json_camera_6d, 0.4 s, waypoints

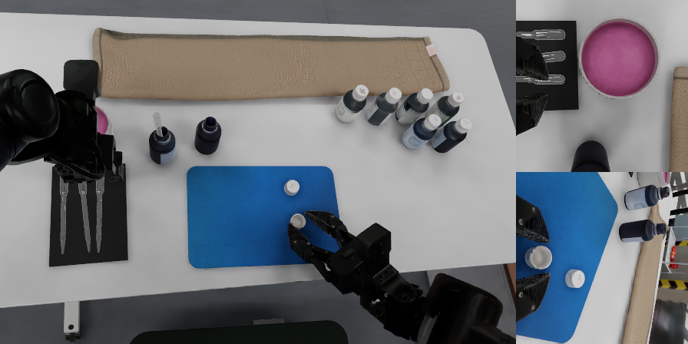R 80 94 891, -57 -48 66, 81 -47 36, 38. L -277 10 831, -15 24 96, 99 -2 16, 17. Camera 855, 18 -37 -91
{"right": {"position": [0.080, 0.094, 0.891], "rotation": [-0.138, -0.740, -0.658, 0.809, -0.468, 0.357], "gripper": 0.038}, "left": {"position": [-0.277, 0.010, 0.831], "rotation": [-0.061, -0.971, 0.231, 0.986, -0.023, 0.163], "gripper": 0.017}}

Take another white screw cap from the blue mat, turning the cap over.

{"right": {"position": [0.079, 0.096, 0.900], "rotation": [-0.140, -0.740, -0.657, 0.809, -0.468, 0.355], "gripper": 0.037}, "left": {"position": [-0.235, 0.009, 0.790], "rotation": [0.125, -0.992, 0.033, 0.988, 0.122, -0.092], "gripper": 0.025}}
